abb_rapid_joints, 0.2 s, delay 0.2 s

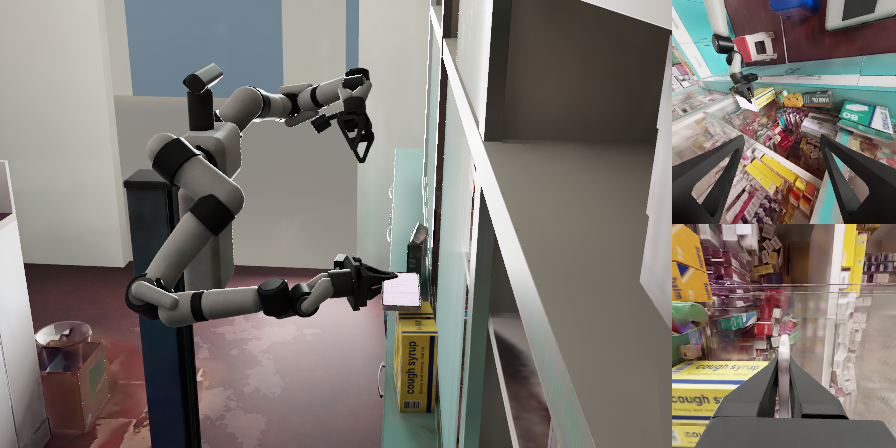R joints 34 39 35 -136 -40 -22 -13, 448 -295 1102, 95 30 0, 0 0 100, 11. L joints -45 66 -14 -130 6 -49 -74, 354 44 1283, 11 -60 -80, 17 80 -58, 88. Camera 456 -1762 1758, -8 94 -34, 100 9 0
T_ROB_R: MoveAbsJ [34.0,39.1,35.0,-136.2,-40.4,-22.0,-13.0], vmax, fine, tool0;
T_ROB_R: g_MoveTo 11.1;
T_ROB_L: MoveAbsJ [-45.2,65.5,-14.1,-130.2,6.3,-49.2,-74.3], vmax, fine, tool0;
T_ROB_L: g_MoveTo 88.3;

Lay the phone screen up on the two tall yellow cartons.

T_ROB_R: MoveAbsJ [31.5,39.2,32.7,-133.5,-41.7,-22.2,-12.6], vmax, fine, tool0;
T_ROB_R: g_MoveTo 0.0;
T_ROB_L: g_MoveTo 90.0;
